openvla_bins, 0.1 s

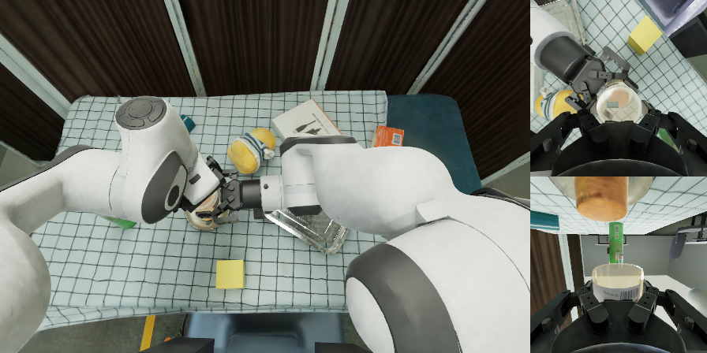R -164 54 721, -100 7 0, 6 91 -40, 77. L -157 43 692, 4 41 91, -71 65 -26, 79. Camera 847, -1 -40 -92

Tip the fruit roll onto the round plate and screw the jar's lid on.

128 128 128 128 128 128 109 128 128 128 128 128 125 117
